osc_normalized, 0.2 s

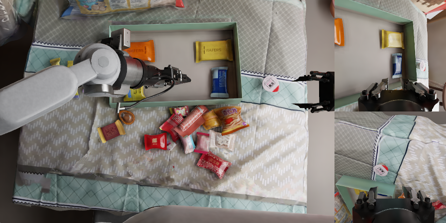R 421 -294 112, 14 60 -79, -96 -9 -25, 54. L 435 -14 105, 17 -63 -75, 3 -76 65, 26. Camera 117 9 1176, 21 1 -98, 7 -100 0

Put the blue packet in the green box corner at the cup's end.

[0.000, 0.000, 0.000, 0.000, 0.000, 0.000, -0.23, -0.043, 0.088, 0.020, 0.000, 0.000, 0.000, 0.38]
